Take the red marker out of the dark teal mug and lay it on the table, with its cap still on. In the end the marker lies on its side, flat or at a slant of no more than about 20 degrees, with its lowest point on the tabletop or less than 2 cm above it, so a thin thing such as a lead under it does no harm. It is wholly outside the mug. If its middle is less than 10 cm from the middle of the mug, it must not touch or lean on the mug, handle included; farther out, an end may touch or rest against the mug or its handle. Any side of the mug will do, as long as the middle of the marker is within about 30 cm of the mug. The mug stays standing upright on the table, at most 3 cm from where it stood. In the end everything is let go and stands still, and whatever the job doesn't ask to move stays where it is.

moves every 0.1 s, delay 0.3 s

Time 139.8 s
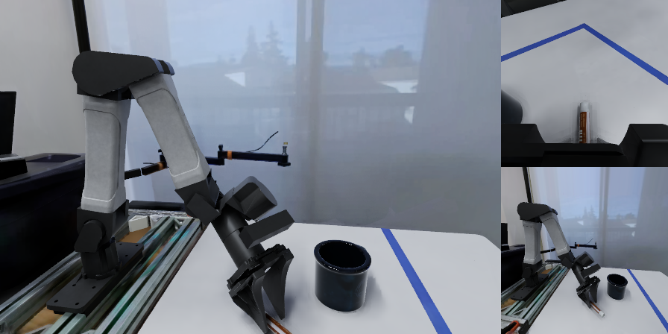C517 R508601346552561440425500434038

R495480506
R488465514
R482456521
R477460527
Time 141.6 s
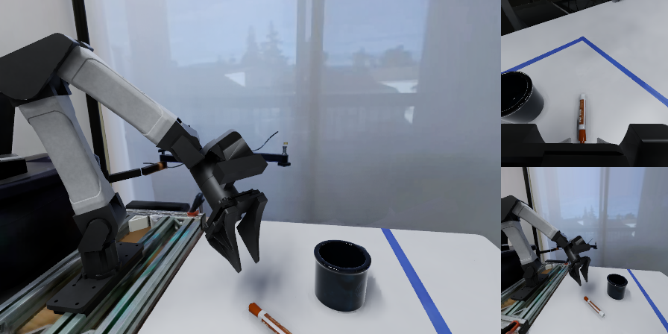C517 R499578357552560440424500435038

R499503500
R499503500
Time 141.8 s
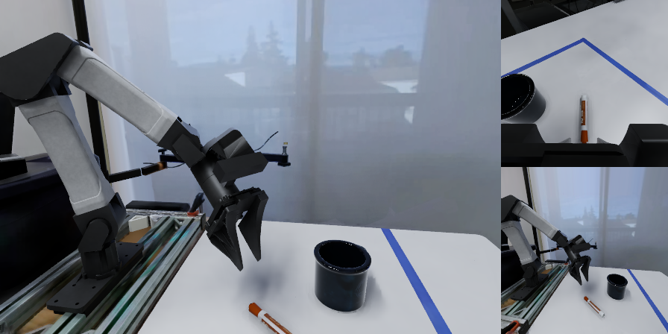C517 R499578357552560440424500435038

R500502500
hold
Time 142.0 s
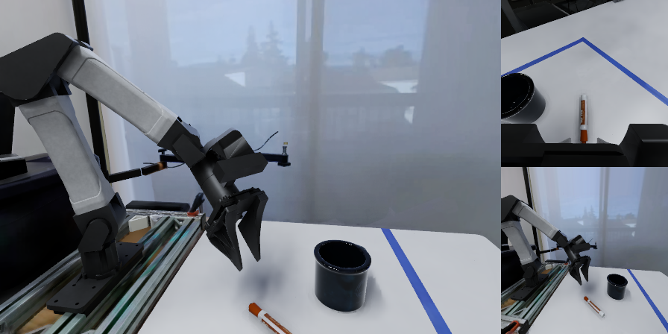C517 R499579357552560439424500435038

hold
hold
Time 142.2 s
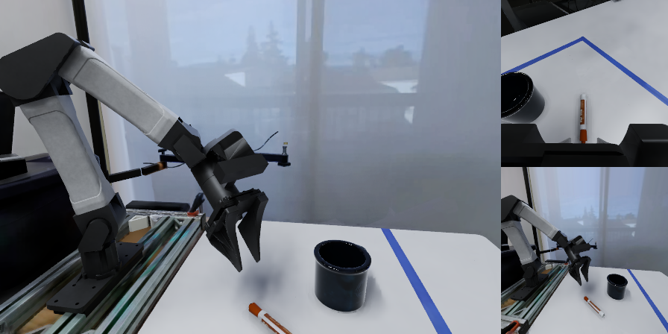C517 R498579357551561439424499435038

hold
hold
